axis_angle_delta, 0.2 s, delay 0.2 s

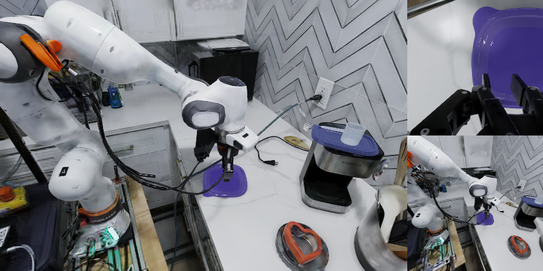R 419 -152 80, -1 -1 -100, 47 88 -1, 31. Camera 139 -568 602, 35 74 -57, 90 -44 -2

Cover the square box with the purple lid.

position: -1.1 -1.7 0.0; rotation: 0.89 -0.45 -0.07 0.5; gripper: 3.1
